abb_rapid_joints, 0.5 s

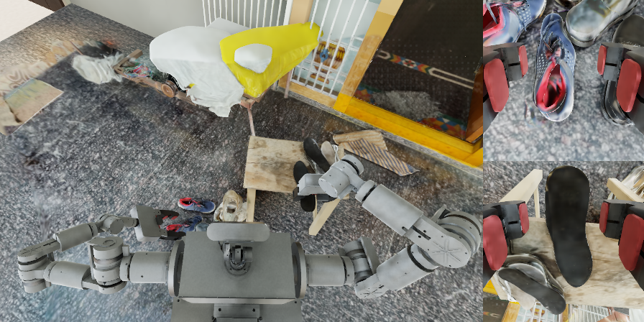R joints 74 73 129 98 148 -71 43, 321 -312 550, 22 -1 -97, 2 100 -1, 106. L joints 44 12 0 -113 -91 26 43, 320 344 123, 22 -53 -82, -92 -39 0, 106. Camera -144 1 1586, 53 -1 -85, 1 -100 2
T_ROB_R: MoveAbsJ [74.1,73.2,128.6,98.1,147.7,-71.1,43.1], vmax, fine, tool0;
T_ROB_R: g_MoveTo 106.0;
T_ROB_L: MoveAbsJ [44.3,12.0,-0.3,-113.1,-90.8,25.7,43.2], vmax, fine, tool0;
T_ROB_L: g_MoveTo 106.0;

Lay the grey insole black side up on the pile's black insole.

T_ROB_R: MoveAbsJ [72.1,71.8,128.9,104.2,143.7,-65.8,45.6], vmax, fine, tool0;
